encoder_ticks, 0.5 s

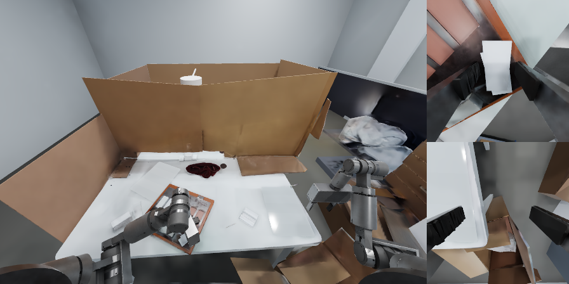R joints 120 -60 -69 -101 11 139 -7, 472 -536 58, -1 2 -100, -1 -100 -2, 96. L joints 55 98 -34 -92 -27 124 -23, 357 114 31, 0 0 -100, -86 -50 0, 51. Torso joints 0. Base. Camera 58 -2 767, 82 1 -58, 1 -100 0
3409,1367,1259,897,2174,3628,1965,96,2669,3160,1659,998,1741,3456,1792,51,0,0,0,2048

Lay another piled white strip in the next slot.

3409,1367,1259,897,2174,3628,1965,96,2668,3161,1659,997,1741,3460,1792,26,0,0,0,2048
